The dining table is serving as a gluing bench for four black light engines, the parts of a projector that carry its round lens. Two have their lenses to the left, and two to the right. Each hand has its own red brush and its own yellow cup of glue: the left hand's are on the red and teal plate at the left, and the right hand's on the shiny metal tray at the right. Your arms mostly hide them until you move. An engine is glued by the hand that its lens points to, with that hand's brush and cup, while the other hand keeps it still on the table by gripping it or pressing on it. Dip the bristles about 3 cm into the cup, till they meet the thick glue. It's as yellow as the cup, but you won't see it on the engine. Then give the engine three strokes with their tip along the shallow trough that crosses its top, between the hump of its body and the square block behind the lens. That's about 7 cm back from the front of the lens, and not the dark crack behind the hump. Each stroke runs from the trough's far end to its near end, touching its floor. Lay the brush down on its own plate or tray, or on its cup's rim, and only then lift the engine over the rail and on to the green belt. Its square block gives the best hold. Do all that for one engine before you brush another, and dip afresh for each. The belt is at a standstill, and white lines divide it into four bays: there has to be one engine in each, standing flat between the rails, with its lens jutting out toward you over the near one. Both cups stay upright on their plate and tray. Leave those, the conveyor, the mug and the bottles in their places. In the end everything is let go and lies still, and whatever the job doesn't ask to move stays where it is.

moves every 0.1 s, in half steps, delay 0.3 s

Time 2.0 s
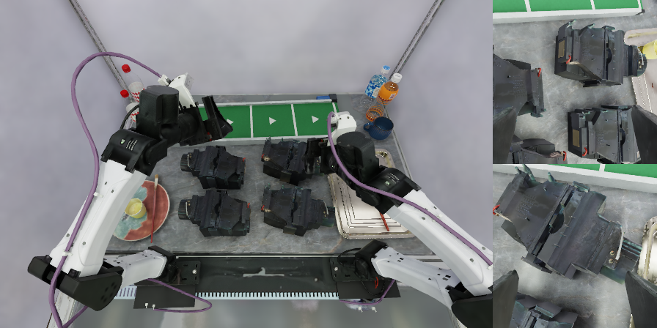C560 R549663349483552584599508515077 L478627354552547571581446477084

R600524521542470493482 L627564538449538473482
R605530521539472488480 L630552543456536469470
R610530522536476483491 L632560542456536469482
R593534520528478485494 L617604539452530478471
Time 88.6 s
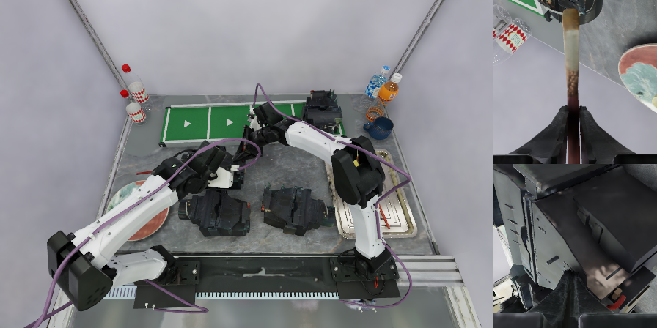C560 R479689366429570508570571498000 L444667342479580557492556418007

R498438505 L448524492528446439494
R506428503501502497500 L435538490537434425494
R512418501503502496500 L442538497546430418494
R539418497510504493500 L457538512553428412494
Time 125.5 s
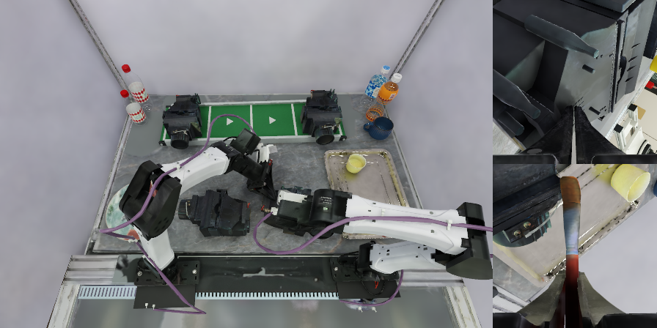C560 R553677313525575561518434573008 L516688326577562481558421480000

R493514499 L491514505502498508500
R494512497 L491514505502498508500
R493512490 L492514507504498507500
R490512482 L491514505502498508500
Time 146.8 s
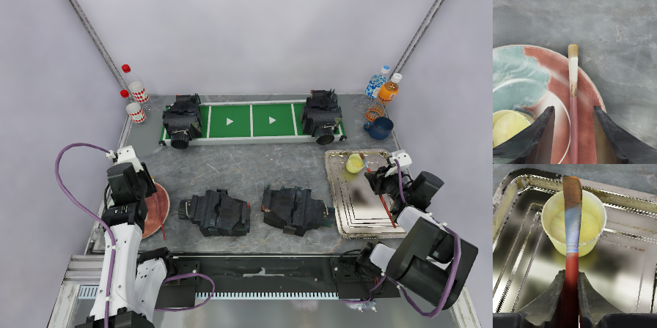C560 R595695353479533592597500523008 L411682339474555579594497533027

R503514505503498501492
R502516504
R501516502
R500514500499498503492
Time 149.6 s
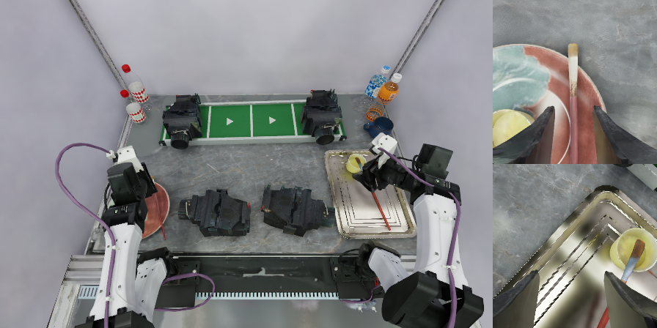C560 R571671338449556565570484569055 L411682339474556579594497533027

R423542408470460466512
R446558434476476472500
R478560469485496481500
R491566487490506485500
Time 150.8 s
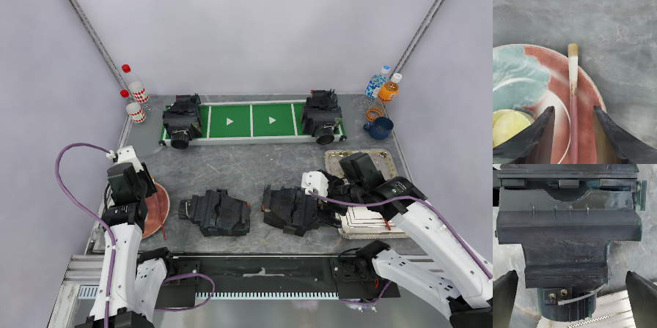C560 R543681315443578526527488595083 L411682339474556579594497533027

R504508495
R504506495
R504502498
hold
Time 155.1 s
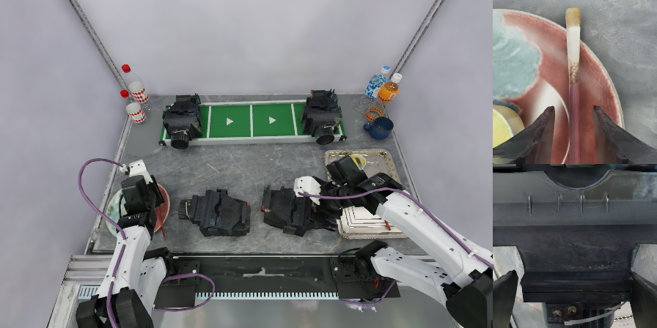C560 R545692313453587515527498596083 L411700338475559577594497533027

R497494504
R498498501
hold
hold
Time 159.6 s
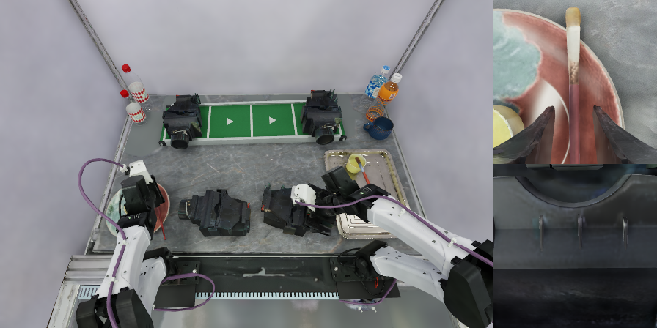C560 R544705314451586517527497596084 L411700338475559577594497533027

R498508501
R498506501497500499460
R497506499497500499460
R498506496497500499460
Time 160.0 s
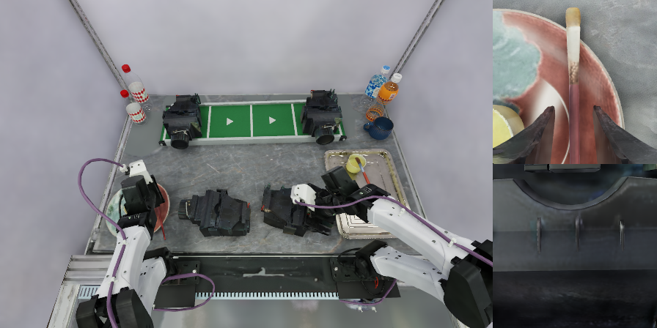C560 R544705314451585517528497596084 L411700338475559577594497533027

R498506496496500500460
R498506496496500500460
R498502496
R498500496
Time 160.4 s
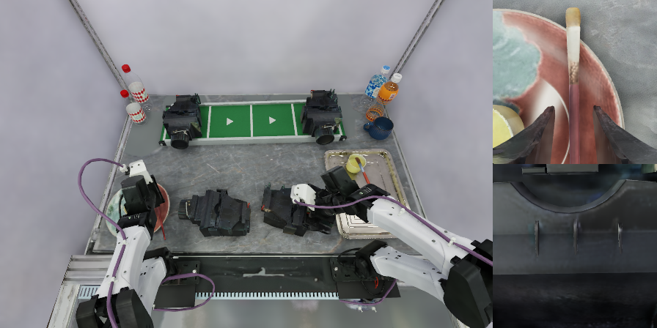C560 R544705314451585518528496596079 L411700338475559577594497533027

R496476502
R492452507498500501490
R493428504
R495406503
R489402506503498505490
R483402514508498511490
R478418519512498514490
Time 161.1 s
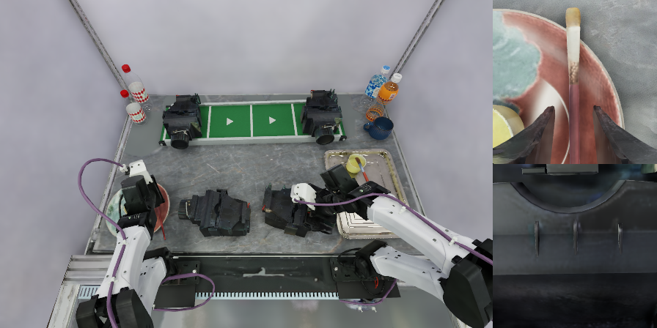C560 R546703312456589513528500596079 L411700338475559577594497533027

R477434517512498514490
R476444520513498516490
R476446522513498516490
R471444527517498518490
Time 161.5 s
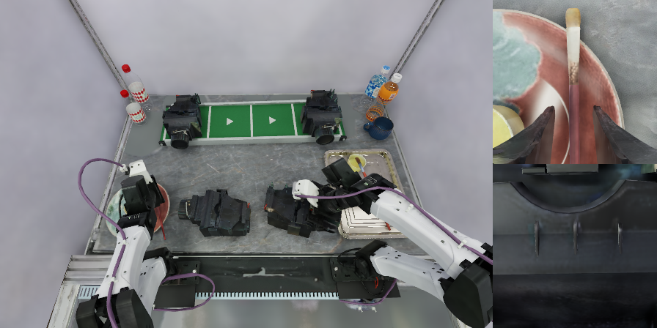C560 R547697311458590511529502596079 L411700338475559577594497533027

R471444530517498518490
R471448530517498518490
R474460523513498516490
R482478512506498511490
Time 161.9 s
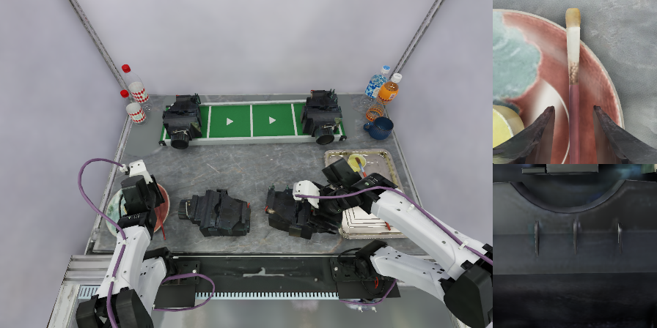C560 R547695311458590511529501596079 L411700338475559577594497533027

R488492504502498508490
R492498502
R493498504
R496500505
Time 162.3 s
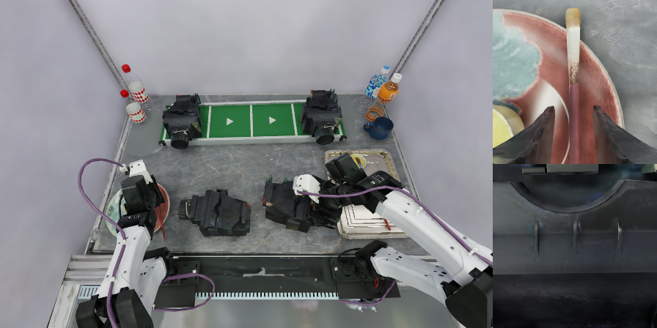C560 R544691314453587516528498596079 L411700338475559577594497533027

R497500504
hold
hold
hold
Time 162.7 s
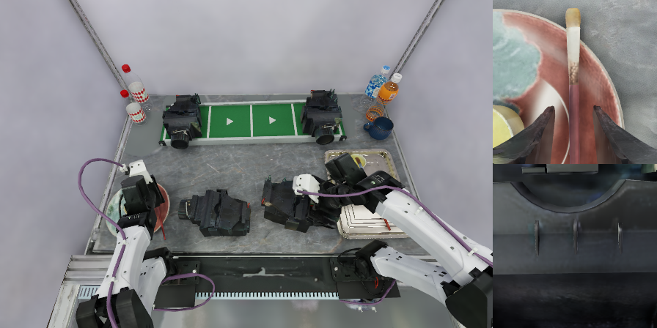C560 R543690314451586516528498596079 L411700338475559577594497533027

hold
R495488525504516500490
R486474551510530501490
R476460581512554501490 L499498503503500501500
R465452608512570501490 L498498505
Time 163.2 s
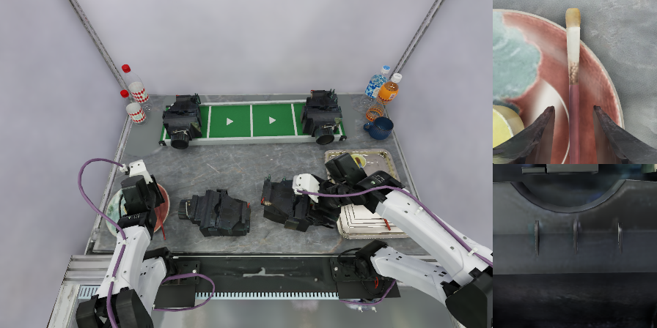C560 R543690314451586516528498596079 L411700338475559577594497533027

R458452623509584500490 L498500508505500502500
R457454630507594501490 L497502511507500501500
R459454634506602499490 L498504513508500502500
R460450636509604500490 L498512508505500502500
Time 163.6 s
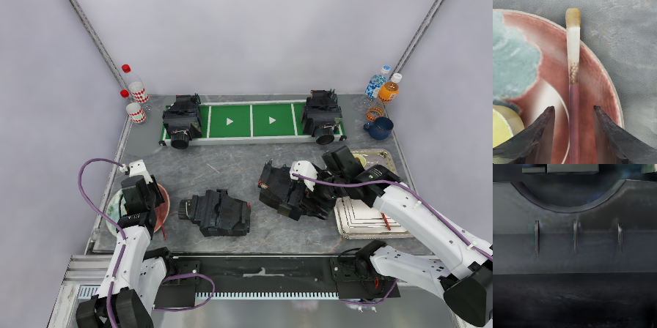C560 R538684324454584529550497587079 L411700338475559577594497533027

R459442638512606501490 L497520504
R462436639514608501490 L499528498
R462436648515604503490 L501534493
R467442652513600502490 L501538490
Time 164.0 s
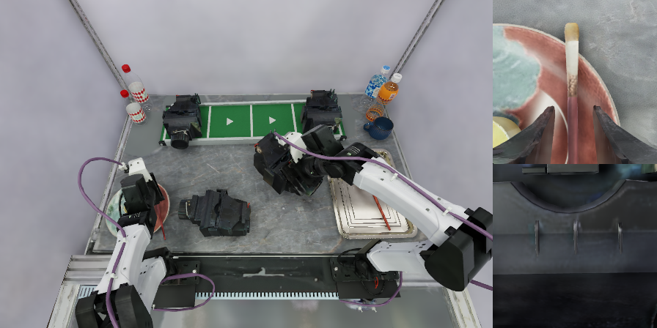C560 R528678341469585542581500559079 L411699340474556579594497533027

R481474663507588496490 L501538490
R492504670503576489490 L501538490
R515524667503558485490 L501536490
R539532661503546480490 L501532488
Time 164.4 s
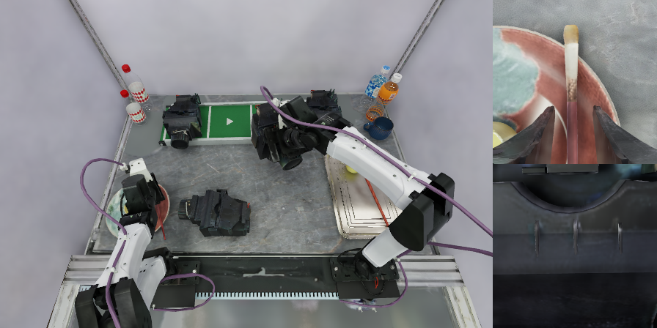C560 R516668364482583553597507523079 L411701341474556579594497533027

R558540641503534476490 L501528490
R561544626504526473490 L501524488
R557554592501518472490 L501522488
R553568564497514470490 L502522487
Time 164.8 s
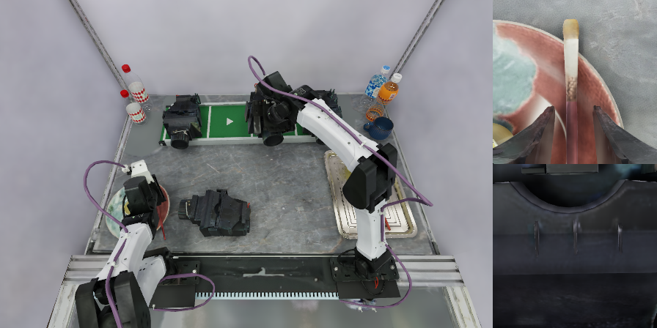C560 R511674388490585551599509505079 L411703341474556579594497533027

R551550531497510470490 L501522486
R548526517501508472490 L501524486
R545498512507508476490 L502520487
R544480517512508480490 L501512493
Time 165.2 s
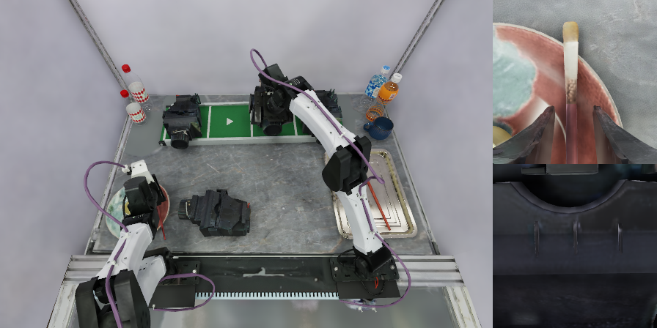C560 R513685399495588548600506500079 L411703341474555579594496533027

R541476521515510481490
R541476521515510481490
R540478519515510481490
R539484517513510482490
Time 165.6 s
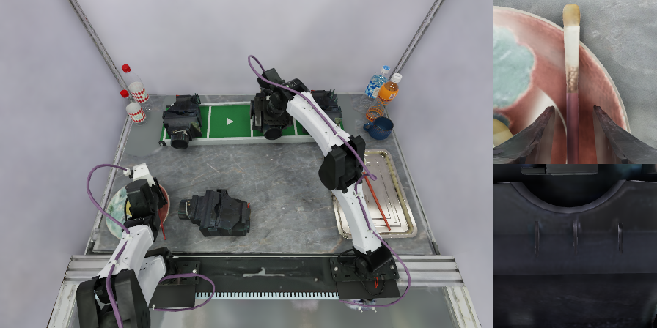C560 R513687398496589545600504501079 L411706339474556579594497533027

R534490513509508484490
R528490510507508487490
R522490506506506490490
R513490502504504495490
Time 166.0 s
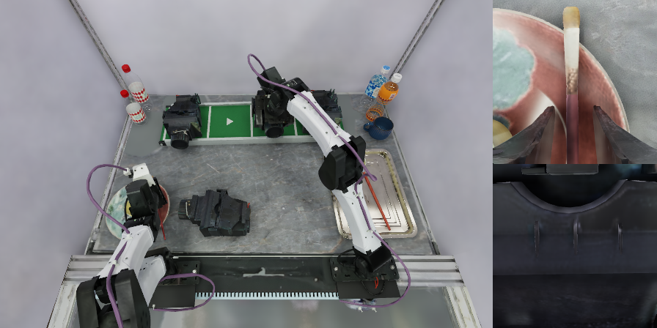C560 R516686400501588548600499499079 L411706340474556579594497533027

R505490502
R500492500
R499492498
R497492499
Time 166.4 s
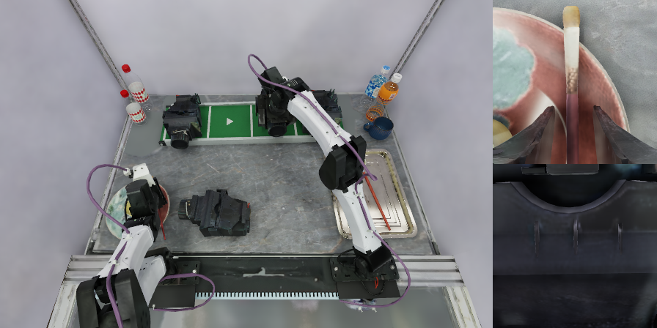C560 R518686401506587550600495497079 L411706340474556579594497533027

R497494499
R497494499
R497494499
R497496499
hold
R496504502
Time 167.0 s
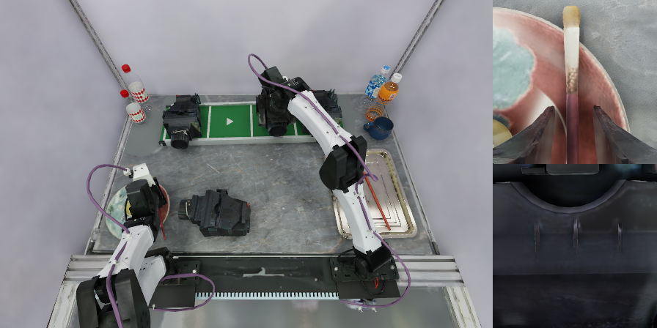C560 R519685401506586550600495497079 L411706339474556579594497533027

R496504502
R496504502
R498504501
R498504501
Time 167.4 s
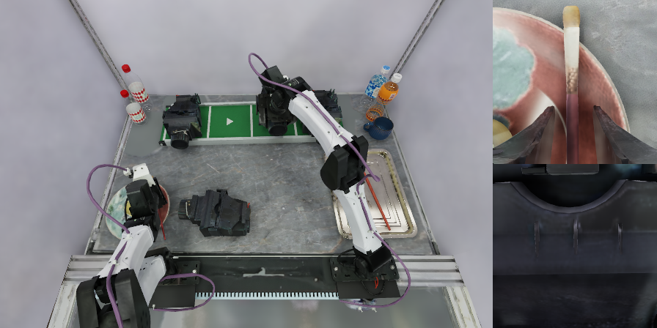C560 R519684401505586551600496497079 L411706339474556579594497533027

R498504501
R498504501
R498534501497500499490 L499500498498500501472
R496562502 L500500500498500501472
R497576499 L500500500500500500482
R501570497 L502500499499500498494
R497542504 L502498499499500498494
R494518510510500506490 L502500499500500500493
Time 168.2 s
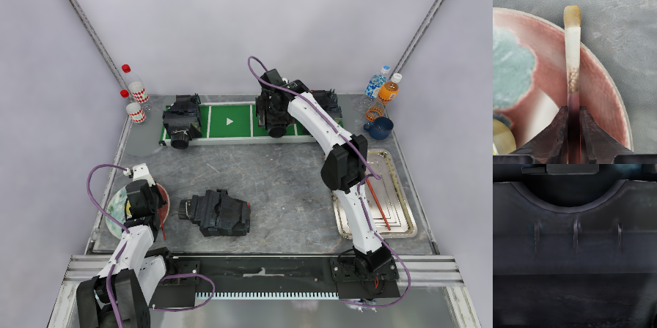C560 R519693400507587548600494497079 L411706339474556579594497533007

R493516513510500506490 L501500497497500499493
R497520506506500503490 L501500497495500498493
R498518505 L503472501494504497493
R499516503 L505446504492508498493
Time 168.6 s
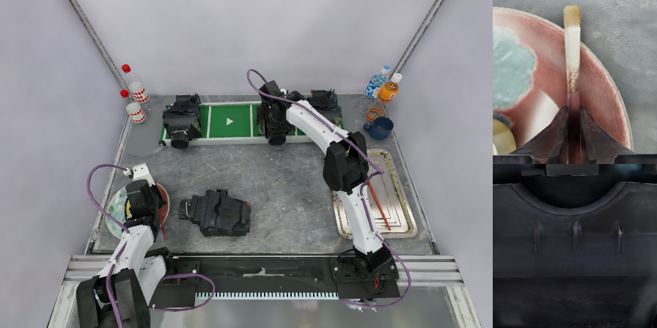C560 R519699400506587549600494497079 L411706339474556579594497533007

R499516503 L504412495487518500493
R501514502 L501386488486526503493
R502514499497500499514 L484394463468534508493
R503516496497500499506 L473418437451542511493
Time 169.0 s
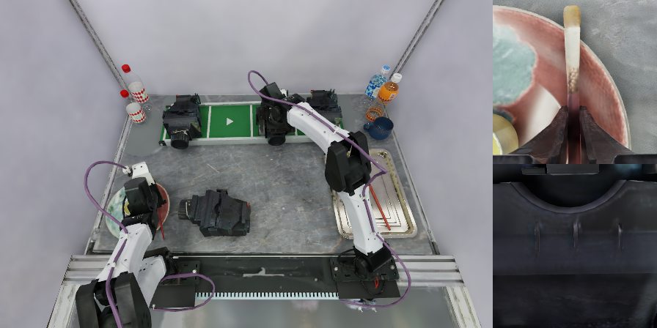C560 R518699400505586551600496497079 L411701339476559577595497531007

R503518494496500497506 L466452421430550513493
R508526482490500494500 L467470413418556513493
R513524461482500492500 L474482419412562509493
R515518448478500489500 L475482420411564507493
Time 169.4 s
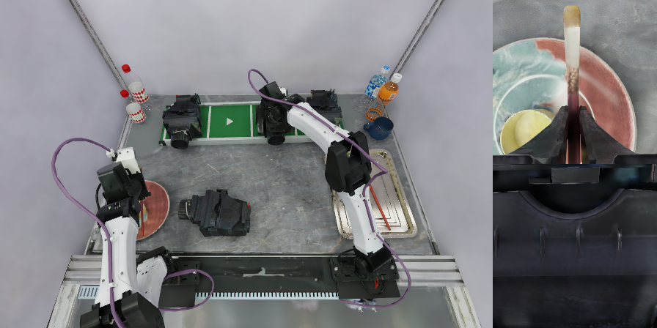C560 R517697403504583555600498496083 L404682335480567572598507520007

R515474431479500491500 L478480426410564506493
R512432414480500493500 L477472428413564507493
R502376399480496502500 L476478435413562507493
R489334392483494511500 L480484438412560505493
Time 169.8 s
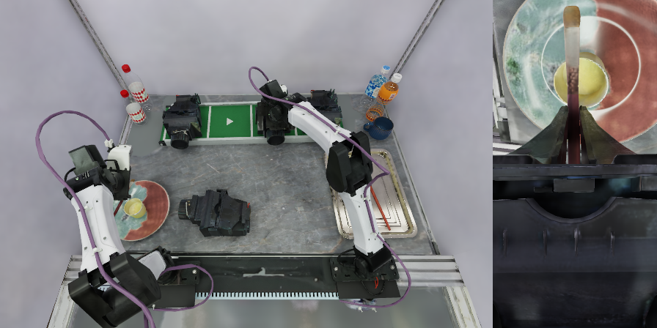C560 R518694403504583556600498496083 L397679327492591540599513489007

R468364383468490520500 L489492451421554502493
R455426367446486522500 L495496462432548500493
R445510336425480525500 L499494469452534499493
R436580314411478525500 L501490472468522499493
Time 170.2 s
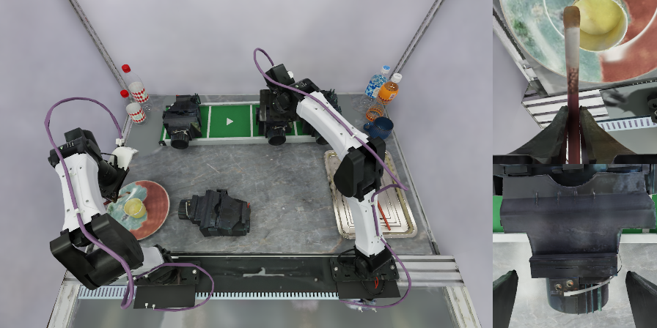C560 R517665397497578562600507497083 L392677322497600504591505460007

R427634285407476525480 L502486478482514501493
R413608277423476537480 L500486484488508499493
R398556287444480553469 L502486487491506500493
R385520310460484565482 L503488489493504499493
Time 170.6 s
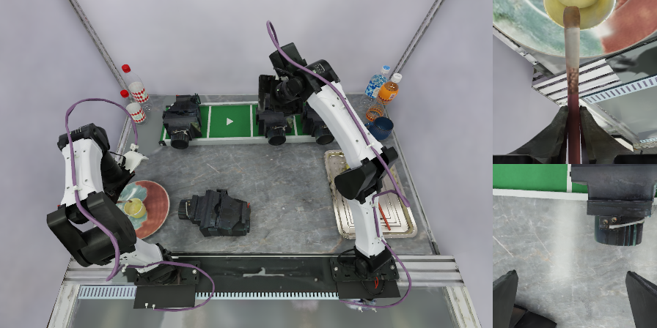C560 R511661379481588543598521501078 L392678320497599488585496447007

R383526327463486566471 L502490492493504499493
R388552331457484560482 L503494494
R401558342457484551471 L503498496
R412550354460484544482
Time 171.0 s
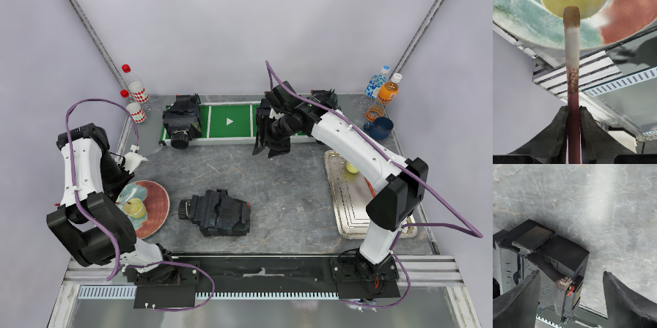C560 R498665347452584525587549504037 L392676318497599485584495446007

R434538390467488532474
R453532421471490522485
R471532450475492509493
R484540463475492500500
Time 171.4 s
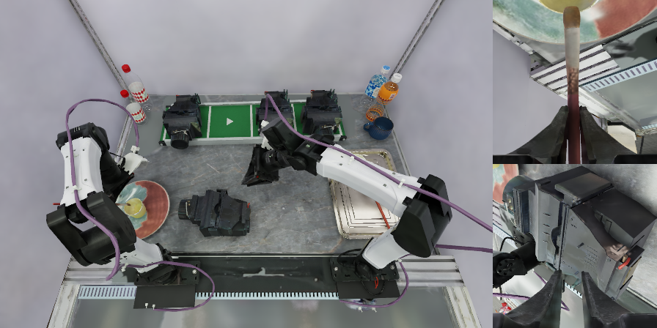C560 R488670330435574515575566504007 L392676318497599483584493446007

R492544461476492493500
R498548458475490491500
R501552456475490488500
R503554455474490487500
